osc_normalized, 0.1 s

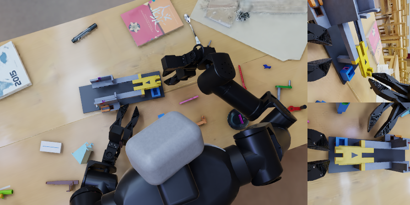R 372 -131 90, 8 49 -87, 99 -15 0, 19. L 316 38 42, 69 -59 -42, -65 -76 0, 28. Camera 96 24 1403, 15 -6 -99, -35 -94 0

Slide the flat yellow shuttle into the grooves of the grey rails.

[0.000, 0.009, -0.001, 0.000, 0.000, 0.000, 0.75, 0.000, 0.000, 0.000, 0.000, 0.000, 0.000, 0.35]
